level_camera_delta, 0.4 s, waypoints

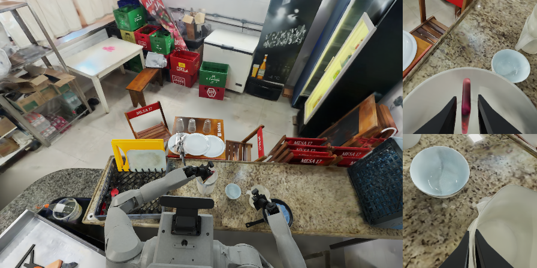R 417 1287 473, -28 74 61, 82 -14 55, 7. L 105 1191 623, 68 65 34, 45 -1 -89, 25. Camera 1439, 2 77 64, 100 -3 0

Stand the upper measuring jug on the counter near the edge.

R500500499500500500493 L480480490501500499503
